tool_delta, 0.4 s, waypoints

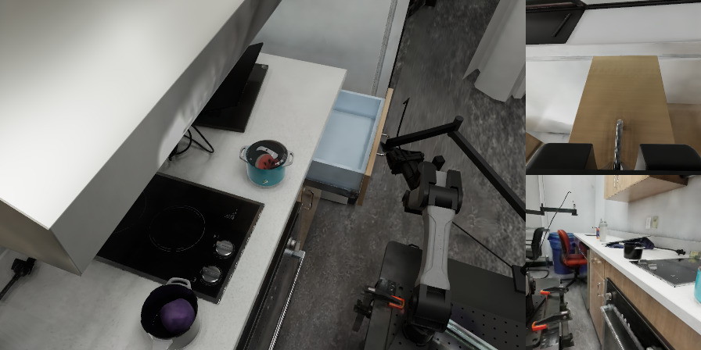R 421 993 998, -19 -9 98, -2 100 9, 8. Camera 883, 0 75 66, 100 0 0

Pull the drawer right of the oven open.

R527498482498502500492
